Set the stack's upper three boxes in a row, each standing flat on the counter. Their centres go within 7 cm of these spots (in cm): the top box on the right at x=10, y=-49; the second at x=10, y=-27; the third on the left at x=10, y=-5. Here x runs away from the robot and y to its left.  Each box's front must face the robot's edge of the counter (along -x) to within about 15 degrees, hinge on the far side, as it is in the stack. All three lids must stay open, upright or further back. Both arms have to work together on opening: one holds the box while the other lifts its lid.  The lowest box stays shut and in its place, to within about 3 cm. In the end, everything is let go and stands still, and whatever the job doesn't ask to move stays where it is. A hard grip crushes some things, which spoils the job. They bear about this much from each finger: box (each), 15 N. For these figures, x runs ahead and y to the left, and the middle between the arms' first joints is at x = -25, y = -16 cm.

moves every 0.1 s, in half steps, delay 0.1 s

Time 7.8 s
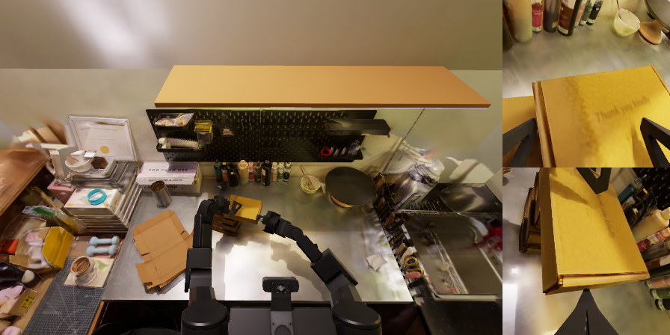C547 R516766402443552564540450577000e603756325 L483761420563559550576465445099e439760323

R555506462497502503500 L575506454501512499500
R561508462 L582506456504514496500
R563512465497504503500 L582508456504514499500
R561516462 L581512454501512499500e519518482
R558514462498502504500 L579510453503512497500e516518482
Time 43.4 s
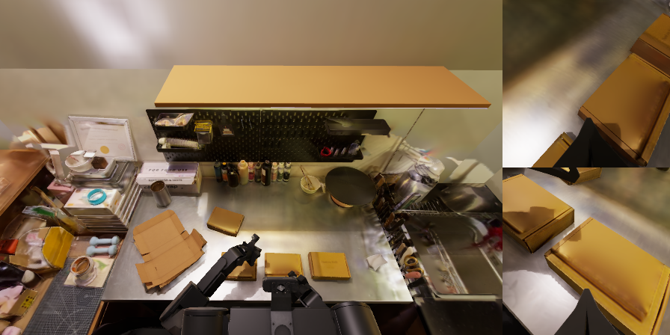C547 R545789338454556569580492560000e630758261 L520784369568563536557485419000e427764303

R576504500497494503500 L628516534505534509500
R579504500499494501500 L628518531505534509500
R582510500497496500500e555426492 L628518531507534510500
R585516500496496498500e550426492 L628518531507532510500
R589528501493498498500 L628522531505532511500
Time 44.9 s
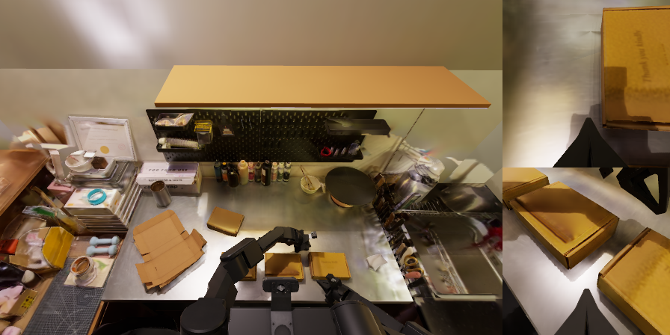C547 R579796336442553561573501569000e652728261 L579797378570571500499501400000e479746345

R511516498 L508500503
R511516498 L507500502
R511516498 L507500502
R507512499 L508498500
R503508497 L508496500
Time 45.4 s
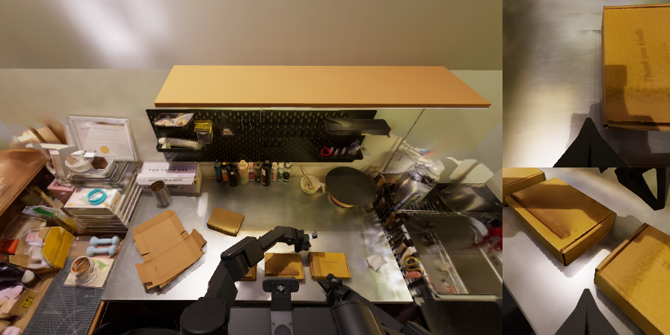C547 R580797336443554561573500568000e652728261 L579798379570572500499501400000e479744345

R500504497 L506498500
hold
hold
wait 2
R500518503500498500500 L503512500501502501500
R501538504 L504526502
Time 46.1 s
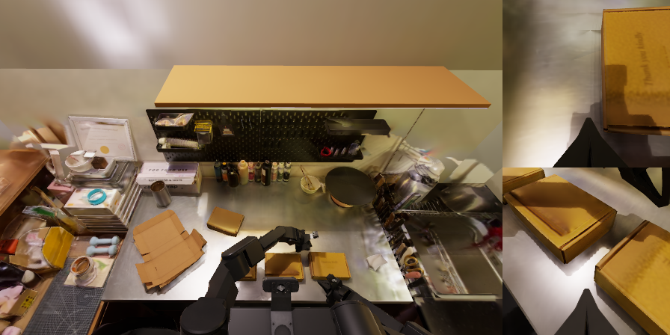C547 R580799335442555560572501569000e652729261 L580798379570571500499502400000e481744346

R504552513 L503534500
R498550521 L499536496
R495532527 L496526490
R496518534 L496518484
R496500539 L501510480
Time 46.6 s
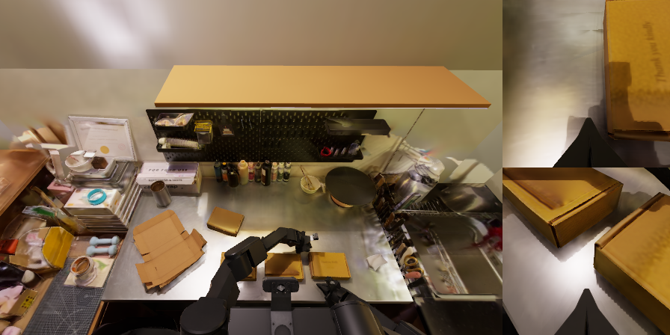C547 R581809337442556559572501569000e649734262 L581802379569572501499503400000e483743346

R493494537 L501512475
R492492529 L502506476
R492492527 L502504479e493500501
R491492520 L499504484e494498503
R491494514 L493504490
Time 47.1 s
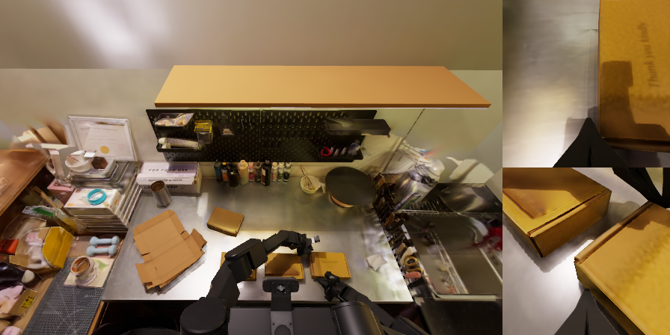C547 R582808341442556559572501570000e649736265 L583804375569572500499501400000e483744345

R491494514 L492502497
R491494514 L490502495
R491494514 L492502497
R494494514 L492502497
R497494511 L495502494
R500496508 L499500493
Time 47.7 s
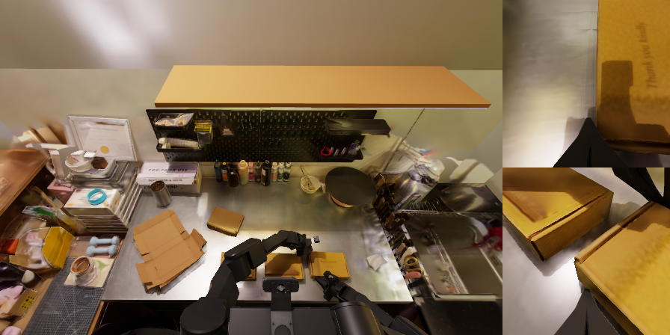C547 R581808342442556559572501569000e648736265 L582804376569572501499502400000e483744345

R500496506 L502500493
R501496504 L502502493
R501496504 L502502493
R501496504 L503502494
R500496506 L503506492
R501496507 L503512492
R500488506 L500512492
R501480504 L499514490
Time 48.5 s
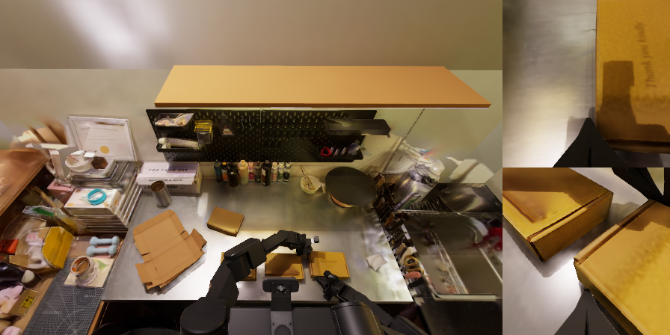C547 R581808342442556559572502569000e649736265 L582803376570572501498503400000e482744345

R500468503 L499514490
R501456501 L499514490
R503440503 L498516489
R503430506506496500500 L498518489
R504428510506496500500 L496520487e501498501
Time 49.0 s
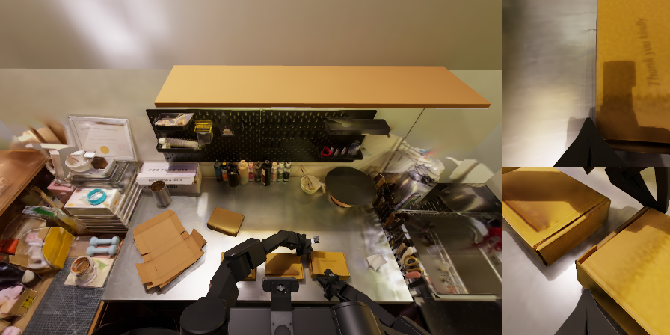C547 R581803342442557559573504568000e650733265 L581804376569572502499504400000e482744345

R502428511507498499500 L498520486e501498501
R504430516506498497500 L496518484
R502432517 L499516484
R504434521506496497500 L499516484
R503438524506496497500 L499514484
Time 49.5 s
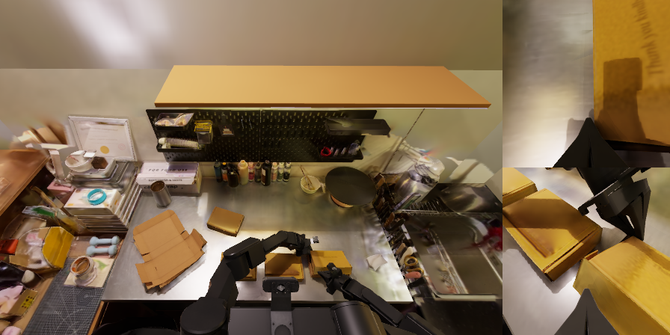C547 R581790345442556559573504568000e653726266 L581804376570572502499504400000e482743346

R503438530506498497500 L498514483
R503440533506498497500 L498514483
R503446527506498497500 L499514482
R506454519506498497500 L502512482
R504460502 L499506490
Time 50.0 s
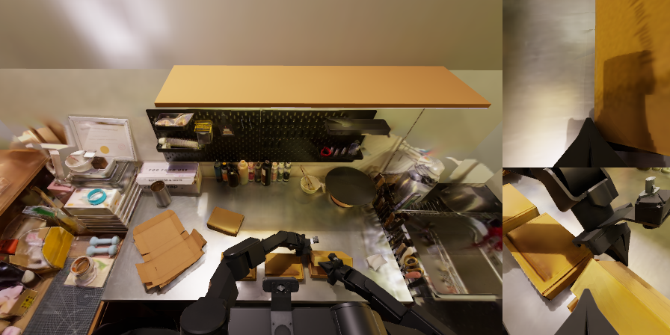C547 R580778352441553561573503569000e655722268 L581805376569572502499504400000e482743346

R497456491 L493502504
R493474463 L481478526
R484498436500494497500 L470452553
R494542409493492496500e505472465 L449436537504494499500e431482520
R504556405494492497500e505474465 L433426511506492497500e399498507
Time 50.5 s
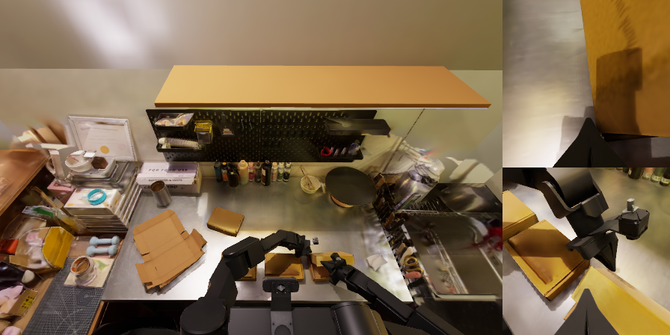C547 R581776346442553563574501567000e656718266 L577800376569573498497500400000e477744345

R522570433494496497500 L451450445507500493500
R530582456493496496500 L480470400507502487500
R537576484496500493500 L505488380506506486500
R527570485493500496500 L513490389506506483500
R512542492 L509496439506502489500
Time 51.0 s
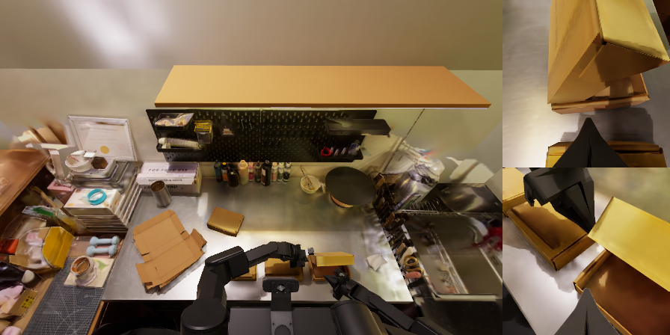C547 R586790339442553561573501569000e656719262 L572795353573568500494506400000e462752340

R510528499 L507502466504500493500
R503518494 L506502500506496495500
R499516493 L505496509503496494500
R498514489 L500500514
R498512486 L499498517
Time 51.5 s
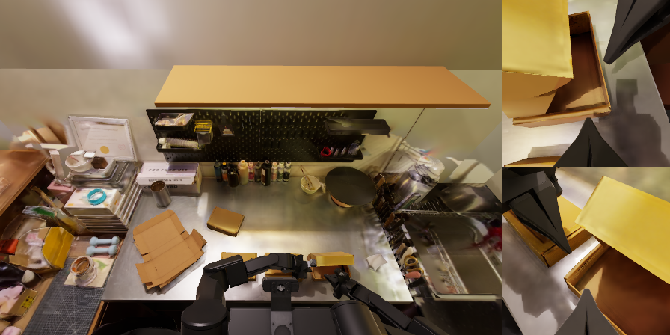C547 R587792341442553562573500568000e655721262 L574796347576565499492508401000e461756335

R498512483 L499498517
R498512483 L499496517
R498510486 L498496518
R499506490 L498496518
R500506492 L499496517
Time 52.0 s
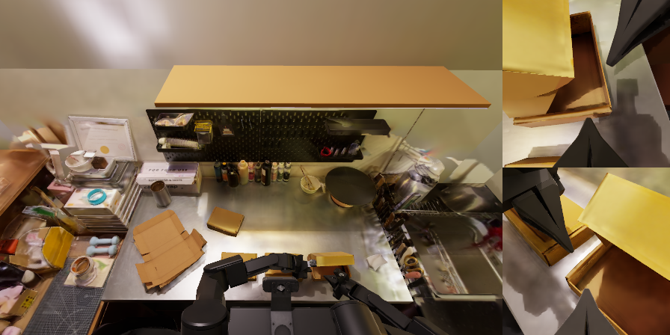C547 R587792340442554561573500569000e655722262 L574796347576565500493508401000e461756335

R500504494 L498498513
R502502496 L498498513
L500498508
L498498507
L500498506
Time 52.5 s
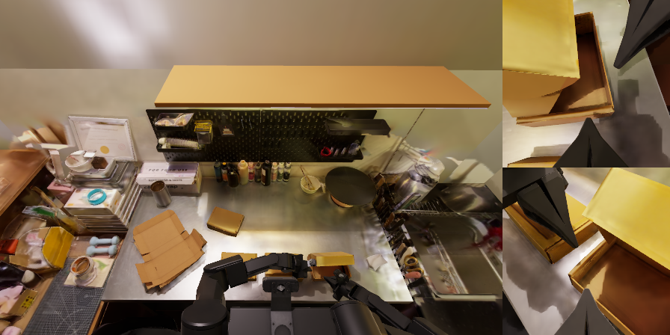C547 R587793339442554561572501569000e655721262 L574796347577564501494508401000e461756335

L500500506
hold
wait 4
R506500495500502500500 L520510486500490500500
R514498489 L540518476500480500500
R512498492 L548522455494492497500
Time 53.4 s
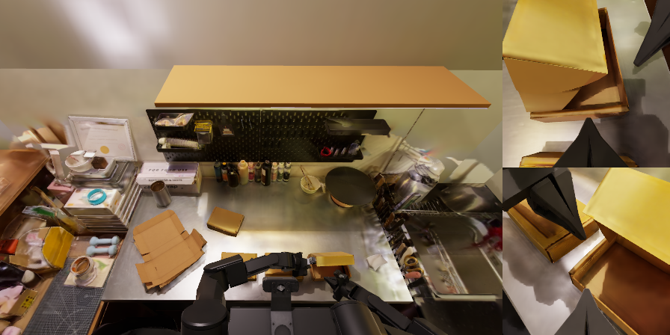C547 R587794337442554560573502569000e655721262 L575797352575565511504512401000e462757335

R510494507 L545522455494504497500
R505490517 L520530486
R504490519 L507534496
R503488527 L505528490
R503486533 L506522486
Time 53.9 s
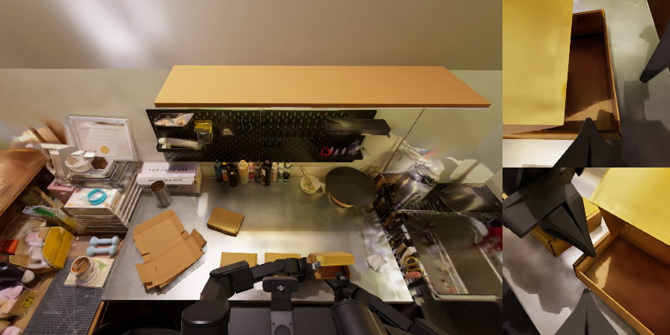C547 R588794337442556559572502569000e655720262 L581801348577563509504510401000e467760332

R502480542 L502522484
R500476547 L499522484
R497462561 L499520484
R497456566 L499518484
R495442585504504504500 L499518484
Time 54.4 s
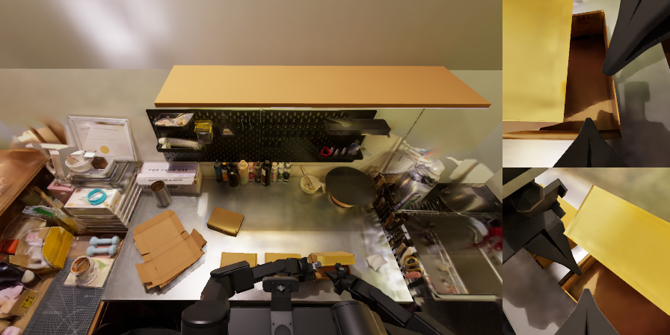C547 R588789347442557559572501569000e655722266 L581801348577563510504510401000e468760332

R494436596504504504500 L499518484
R491442607508502503500 L499518484
R492456609506502503500 L499518484
R493478600503502506500 L499518484
R493490589 L499518484
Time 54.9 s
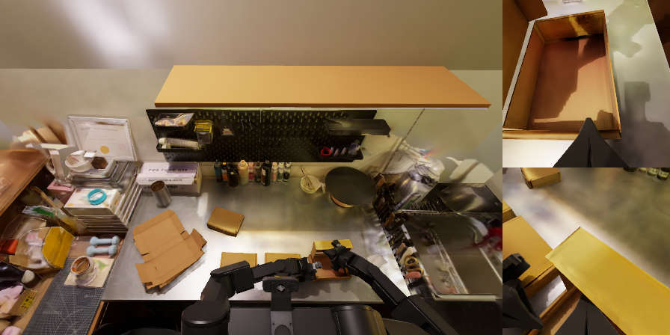C547 R587778370442555560572500569000e653728276 L581801348577563510504511401000e468760332

R496500572 L499518484
R494500561 L499518484
R495496530 L499516484
R496494507 L499514484
R502490470e508490471 L499500484
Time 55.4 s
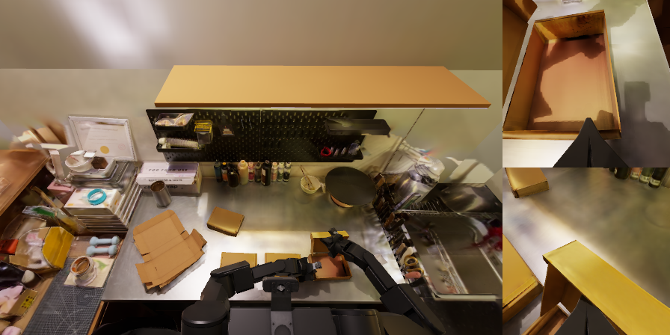C547 R588778380443555561573501569000e650732282 L581801348577563510504511401000e468760332

R510484444e520474451 L499488484
R514480418 L495464486
R514472416 L495442489e485488514
R499474446 L497450491
R488480478 L497468500
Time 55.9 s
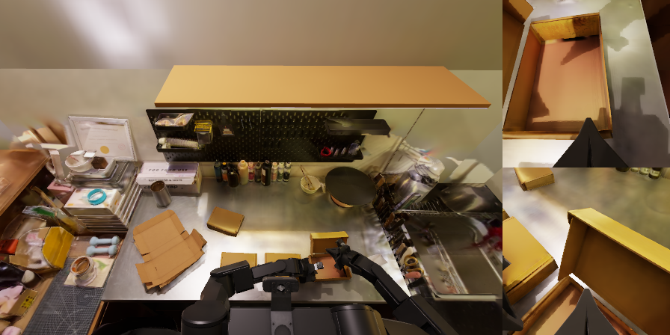C547 R593780363443557560573502568000e654726273 L581796346575565508503509400000e467760332

R486476505 L496490496
R489478505 L495494494
R489480505 L496496496
R491484505 L499496496
R494490505 L502498496
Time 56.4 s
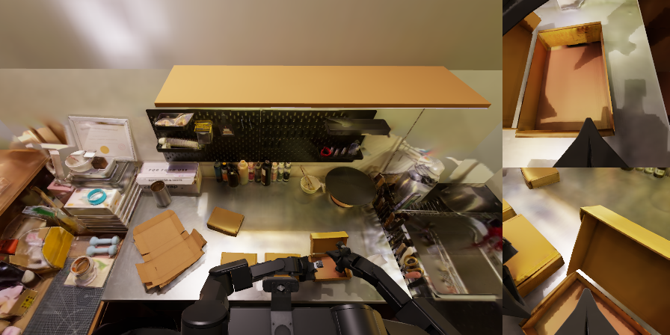C547 R592778363442556560573502568000e655724271 L580795346576565509503510401000e466759333

R497492503
R499496501
hold
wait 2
R499504479 L483496499
R496506457 L465492497499502501500
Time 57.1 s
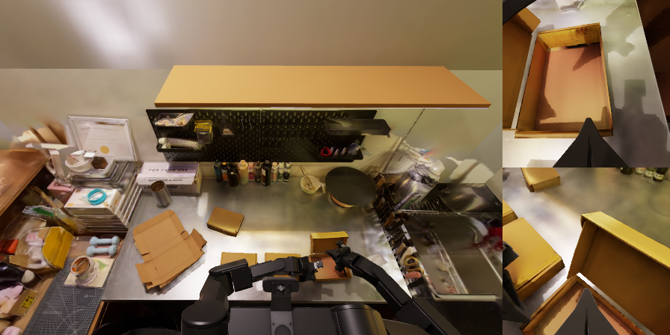C547 R591776364442553562574501568000e655722270 L580794346576564508502510400000e463758333

R490518416 L436488497497502503500
R491522396497498494500 L424482498497502503500
R464524389496496496500 L411474501499502501500
R437524392496494496500 L407472503500504503500
R402522422 L406474520500504503500
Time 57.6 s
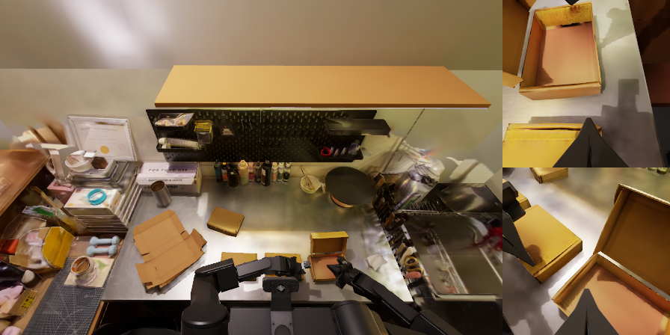C547 R587780344445556562574498567000e655720262 L560793343573568502499505400000e449755333

R379524444497496506500 L411474540501504501500
R361522466500498511500 L420480567503502503500
R365516479500498508500e424636481 L427486580501500504500
R369516486501498507500e414630487 L432494591500500506500
R369518486501500507500 L428506601498498507500
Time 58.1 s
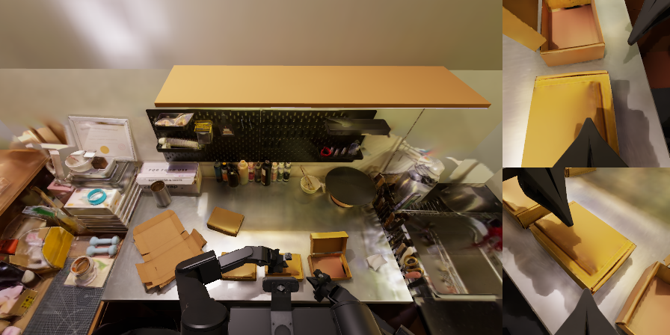C547 R562786336444556561573499568000e644740257 L543788351572569496492503400000e434747335

R370520485 L425510607500496508500
R367520485 L423508605500494508500
R383528489 L435516594498494507500
R401542491 L442526585498496507500
R434556497 L458538561498496507500
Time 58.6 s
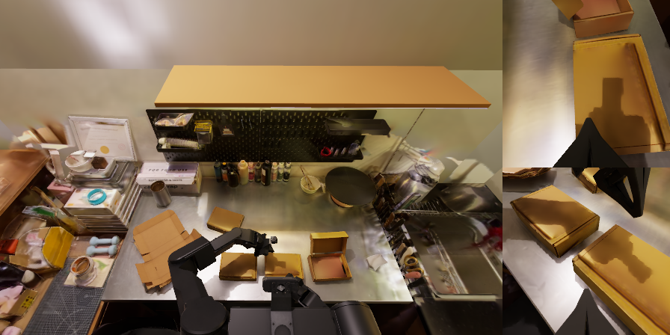C547 R530790334442552562573500568000e621764257 L527790371570571492489499401000e429736340

R448554497494500497500 L473542547500496506500e515504508
R466542499 L488536522
R475534496 L504524516
R485526495 L511514506
R487520495 L510510502
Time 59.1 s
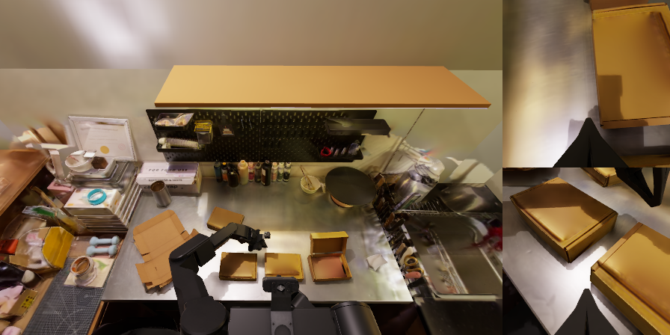C547 R523796334443554561573501568000e613770258 L521796377568573493490500400000e430735342

R490516495 L510508502
R492514497 L510506502
R492514497 L510506502
R492514497 L508504500
R493514496 L504502502
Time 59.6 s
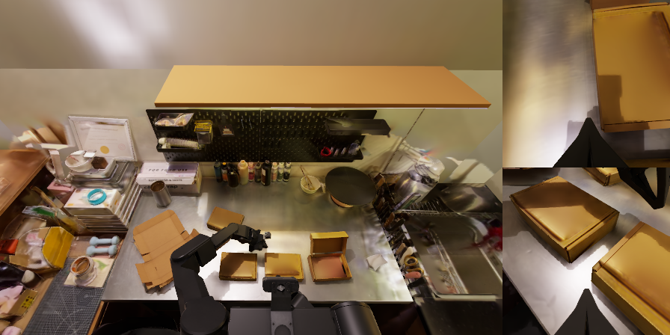C547 R523797334443554561573501568000e612770258 L522797377568573493490499400000e431736342

R496512496
R499506499
R499504499
hold
hold
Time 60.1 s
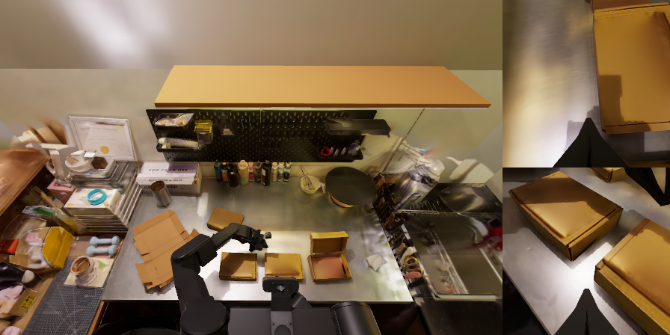C547 R522798334443555561573501568000e612771258 L523797377568573493491499400000e432736342

hold
R501518501 L501514501
R503534506500496500500 L503528500500500503500
R504552507 L503534494
R507556510 L502534490
R507544513 L499524487
R504528519 L498516483
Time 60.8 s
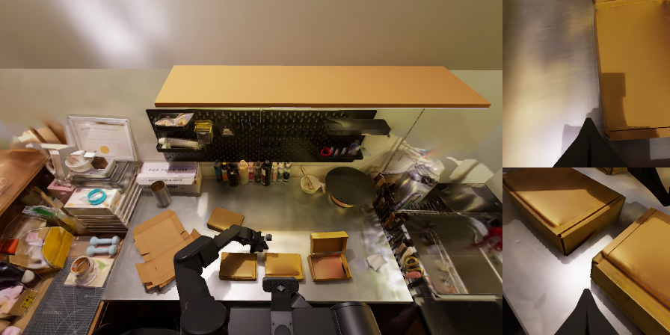C547 R523806336442555561572499569000e612771260 L523802377568573493491500400000e434738342

R501504527 L501506483
R502496528 L499502482
R503494524 L501498480
R506494521 L502496482
R505496514 L499498487
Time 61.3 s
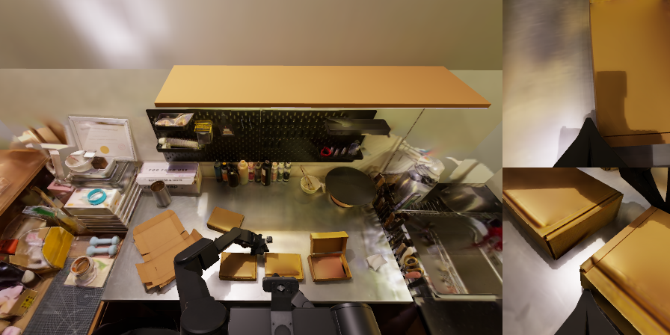C547 R522808341441555560571500570000e611772264 L524804375567574493491499400000e434740340

R507498510 L497498491
R507498507 L496498493
R507498507 L496498493
R507498507 L496498493
R505500506 L496498493
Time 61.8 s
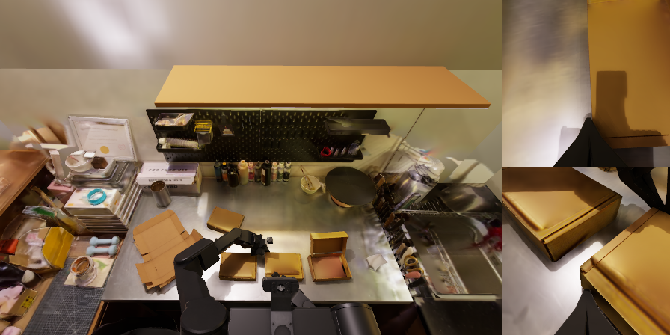C547 R522807341441555559571500570000e611772265 L525804375568573494492499400000e433740340

R504498504 L495498491
R504500504 L495500494
R504498504 L496502493
R504500504 L499502493
R503498503 L500502494
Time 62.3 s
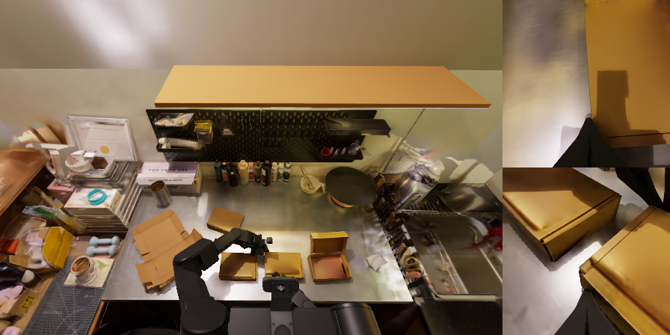C547 R522807341441555559571501570000e611772265 L524804374567574494492500400000e433740340

R503500506 L503504492
R504498507 L505508490
R503490506 L503508489
R503482503 L505508487
R501468501 L505510487
R501460501 L503510486
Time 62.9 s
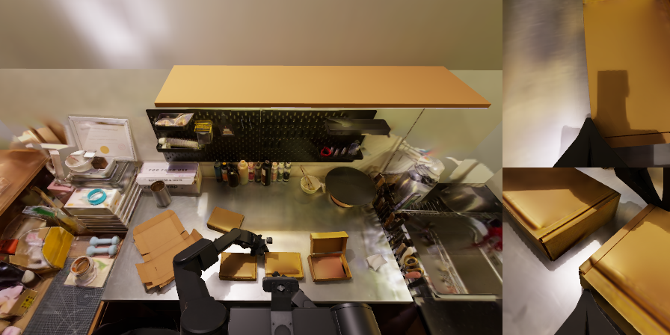C547 R523807341443558558572501570000e611772265 L524804374567574494492500400000e433740340

R499442501504500504500 L505512485
R497430503507500504500 L503512483
R497424506507500504500 L503514480
R498426507507500504500 L505514479
R500426511507498504500 L504514477
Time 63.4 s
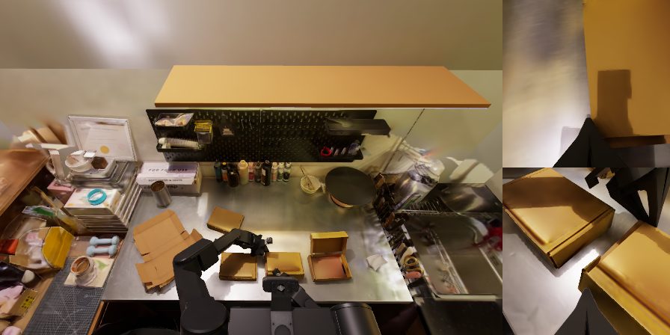C547 R523797341443558558573502569000e611772266 L524804374568573495492500400000e433740340

R499428517507498502500 L502514479
R501430521507498502500 L502512479
R502434523507498502500 L502512479
R501438527507500502500 L502512479
R499438531507500502500 L501512477
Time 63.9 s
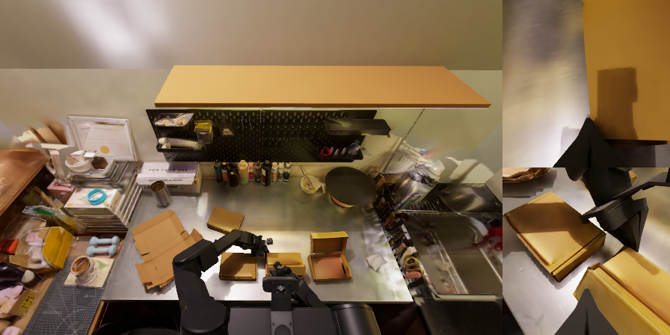C547 R523787345443558558572502569000e611772269 L524804374568573495492500400000e432740339

R498446524506500503500 L501512477
R497452517506500503500 L502512479
R493458498 L499504490
R486450491 L494500503
R485464475504498504500 L479478530
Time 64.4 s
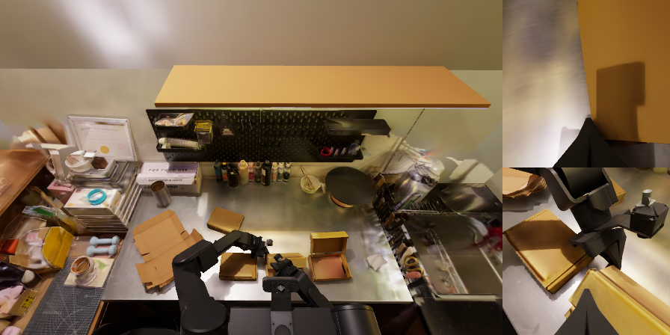C547 R523777349444558559573501568000e610772273 L524805371567573492489499401000e431739339

R486482459507496504500 L465452565
R501524431 L443440551507494502500
R510554408497494500500 L427442513507490502500
R522576421494494497500 L445464439507494496500
R528582449496494496500e541472445 L479482393509498489500
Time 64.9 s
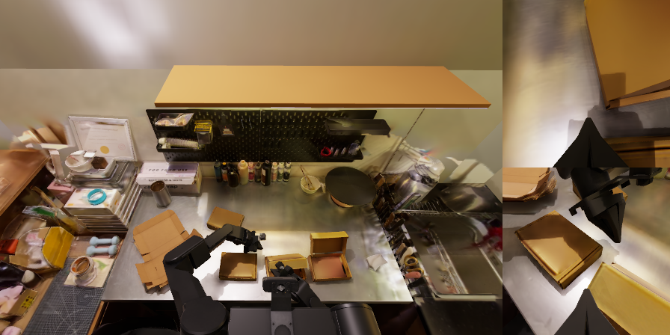C547 R524780339441552562574502568000e612772265 L512795372568574496493500400000e422735336

R526576475496496493500 L508494374508502485500
R527570485492498491500 L513496389508500485500
R520546489496496493500 L516492433509496486500
R516532493496496496500 L517494459509496489500
R510520493496496496500 L513494491509496492500
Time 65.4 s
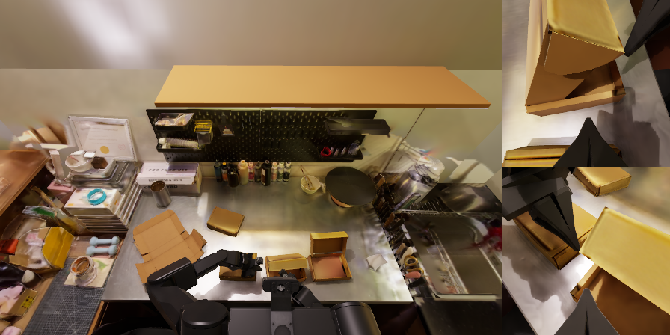C547 R528791339442553561573502568000e616769260 L515797347574567498493506400000e412741321

R507516493 L508494503506496495500
R506510495 L500496514506496497500
R506508495 L498496516
R506508492 L497496514
R505506490 L497496517
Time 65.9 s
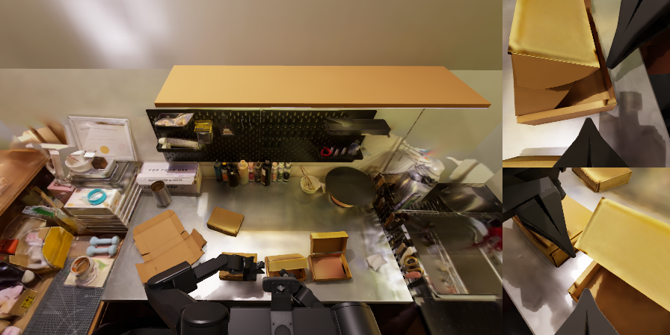C547 R528792339442554561573502568000e616768260 L517796345576565499493508401000e411743319

R505508490 L497496517
R505508490 L497496517
R503506492 L497498511
R499504493 L497500508
R497502494 L497502506
R497502494 L497502506
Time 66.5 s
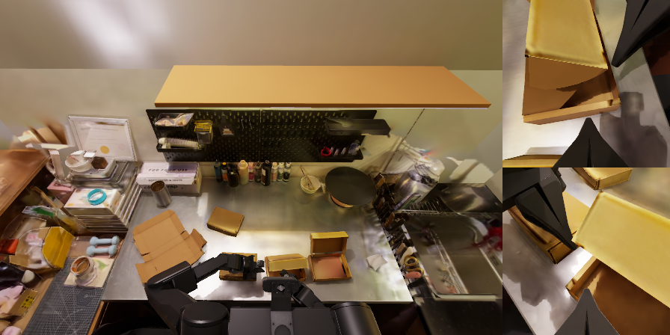C547 R529792339442555561573501569000e618768260 L517796347576564501494509401000e411744318

R497502494 L497502503
R499502496
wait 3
R513500488501502501500 L526508484499484501500
R528500477 L552516465499470499500
R525502480 L563516444496488493500
R511492498 L565506453493504490500
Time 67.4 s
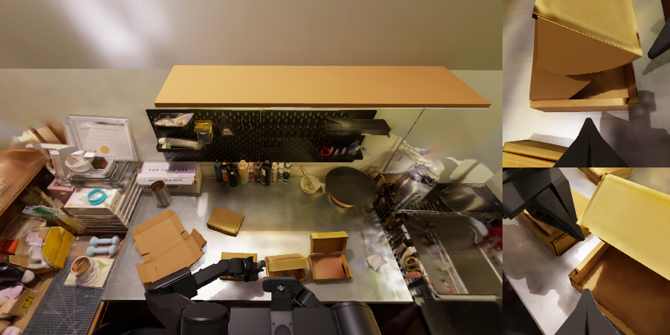C547 R532796334442557559572501570000e620766258 L520801343574566512509508401000e412748315

R497478514 L537506495
R497478520504502504500 L520516506
R495474527504502504500 L511522503
R498474532506502503500 L508522503
R496468542506502503500 L506522503
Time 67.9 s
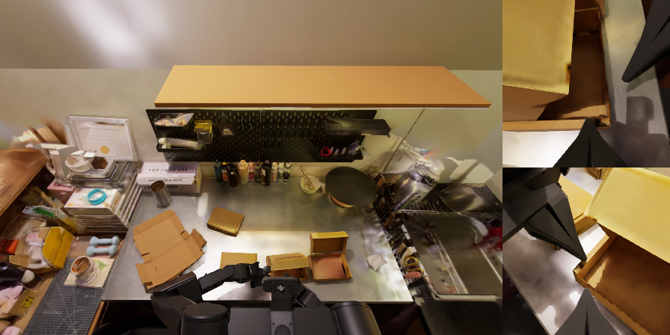C547 R533795336442556559572501570000e621766260 L524801343577563512508509401000e416752314

R496466548504504504500 L506520500
R492452562507504504500 L503518500
R487446567504504504500 L504518499
R483430584505502506500 L503518500
R484422597507502507500 L504518499
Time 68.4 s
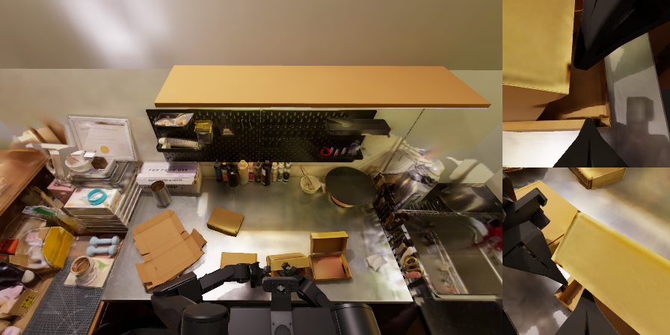C547 R532788348442558558572502570000e619767271 L524801343577563512508509401000e416752314

R487430609508504506500 L504518499
R487448611507504504500 L504518499
R487474600 L504518499
R490486592 L503518500
R491496575 L504518499
